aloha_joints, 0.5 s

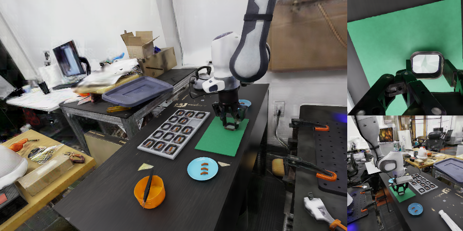R joints -27 22 11 -147 -21 168 -76, 422 -86 21, 0 0 -100, -98 20 0, 48. Camera 225 530 450, 54 -70 -47, -84 -50 -22
[-0.479, 0.380, 0.199, -2.569, -0.360, 2.931, -1.328, 0.54]

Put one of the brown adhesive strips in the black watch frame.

[-0.483, 0.374, 0.203, -2.574, -0.357, 2.929, -1.332, 0.75]
